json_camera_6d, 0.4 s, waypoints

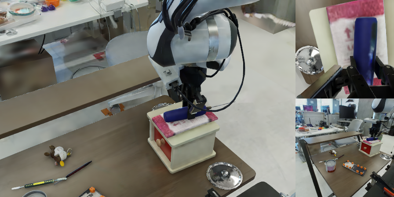R 114 36 932, 0 80 60, -32 -57 76, 34. Camera 732, 0 -80 -60
{"arm": {"position": [0.114, 0.036, 0.932], "rotation": [-0.949, 0.190, -0.253, -0.316, -0.571, 0.757], "gripper": 0.034}}

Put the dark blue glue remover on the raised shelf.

{"arm": {"position": [0.100, -0.007, 0.909], "rotation": [-0.946, 0.194, -0.260, -0.325, -0.577, 0.749], "gripper": 0.000}}
